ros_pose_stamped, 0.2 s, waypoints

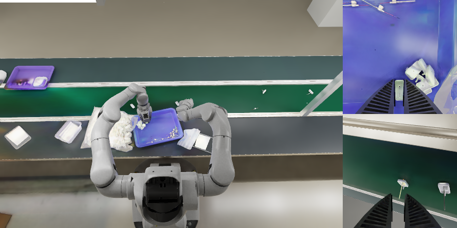R 750 -187 45, 76 -22 -61, 4 96 -29, 25. L 572 136 19, 0 0 -100, -22 98 0, 17. Camera -183 -16 1326, 53 -2 -85, -2 -100 1
right_pose: {position: {x: 0.7499, y: -0.1870, z: 0.0451}, orientation: {x: -0.043, y: 0.897, z: -0.140, w: 0.418}}
right_gripper: {position: 0.0249}
left_pose: {position: {x: 0.5723, y: 0.1359, z: 0.0187}, orientation: {x: 0.109, y: -0.994, z: 0.000, w: 0.002}}
left_gripper: {position: 0.0173}

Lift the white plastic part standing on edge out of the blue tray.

right_pose: {position: {x: 0.7399, y: -0.1808, z: 0.0969}, orientation: {x: -0.042, y: 0.894, z: -0.138, w: 0.424}}
right_gripper: {position: 0.0266}
left_pose: {position: {x: 0.5706, y: 0.1328, z: 0.0226}, orientation: {x: 0.112, y: -0.994, z: 0.000, w: 0.002}}
left_gripper: {position: 0.0000}
